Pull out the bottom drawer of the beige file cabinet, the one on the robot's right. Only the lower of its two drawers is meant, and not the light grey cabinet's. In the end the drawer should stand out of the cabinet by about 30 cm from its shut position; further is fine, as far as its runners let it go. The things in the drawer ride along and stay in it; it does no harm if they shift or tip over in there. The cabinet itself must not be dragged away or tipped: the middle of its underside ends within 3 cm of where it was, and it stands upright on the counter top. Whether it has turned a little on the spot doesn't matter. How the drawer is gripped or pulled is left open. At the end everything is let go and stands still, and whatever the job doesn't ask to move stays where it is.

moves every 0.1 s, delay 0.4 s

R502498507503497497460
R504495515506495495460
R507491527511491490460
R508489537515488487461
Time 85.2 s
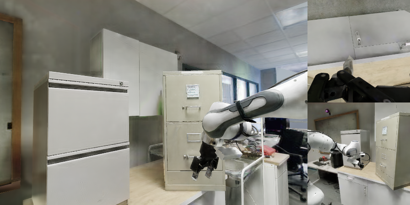C498 R548581427474596514419486443089e614497311

R509488543517486484471
R510488545518485483480
R511488547518484483489
R511487547518484483500
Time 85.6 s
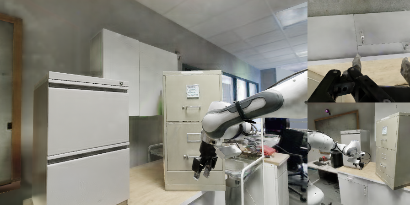C498 R550580430478596518421493439063e614497312

R512487547518484483500
R512487547518484483500
R511487547518484483500
R511488547518484483500
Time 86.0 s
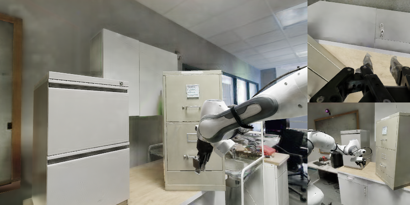C498 R552576442489594532431516430038e611497315

R510488547518485483500
R510489547518485483500
R509489547517484483500
R508490547517484483500
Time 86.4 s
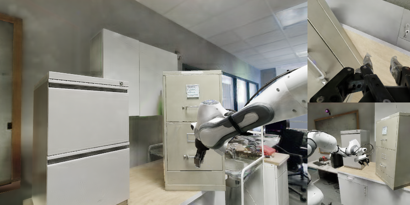C498 R556572456499587550448542426038e607497319

R506493535512489488500
R505494532511490489500
R504494530511490490500
R503494530512491491500
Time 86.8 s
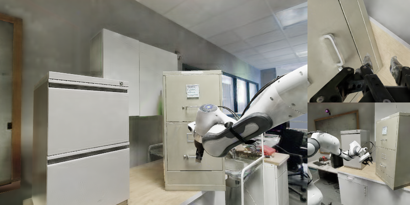C498 R558570467504578563465560428038e605497323

R503496523509494494500
R502499520507495495500
R501499518507495496500
R501498518507496496500
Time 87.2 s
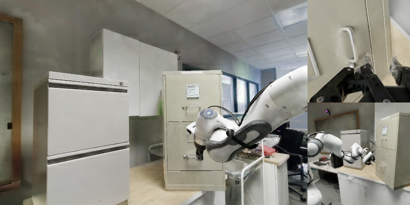C498 R560569476505569572481571432038e603498328

R502499517506496497500
R502499516506496497500
R501499515506496497500
R501500515506497497500
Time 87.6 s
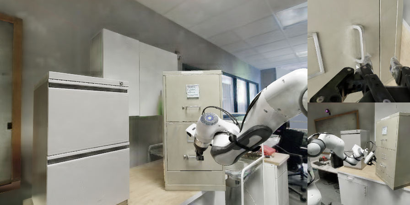C498 R561569481505563577491577437038e602499332

R501499513504498498500
R501499510503498499500
R500497507
R501497505
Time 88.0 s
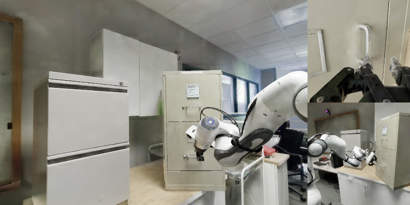C498 R561569485505560580496580441038e601499334

R501497504
R501497504
R501498503
R501499502
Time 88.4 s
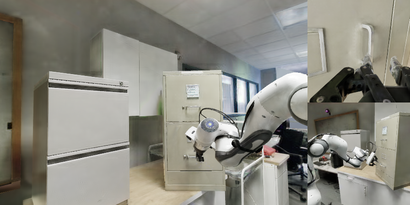C498 R561570486504559581498581441038e601500336

hold
hold
hold
hold
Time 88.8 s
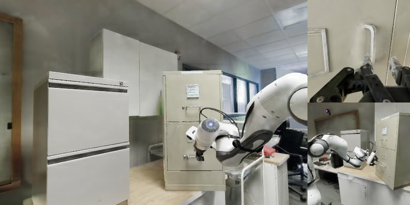C498 R561569487504558582498582442038e601500336

R501506510
R502512518
R502513519
R502515522
R501514521
R500512520
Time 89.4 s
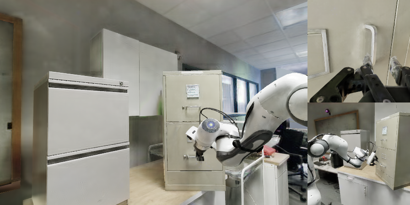C498 R562570488504557582498582443038e600500338

R500510518
R499507515
R499505512
R499504511
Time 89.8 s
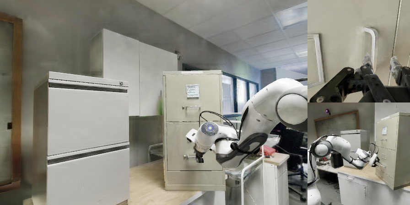C498 R563574493504558582498582442038e599502343

R500503510
R500504509
R500504509
R500503507
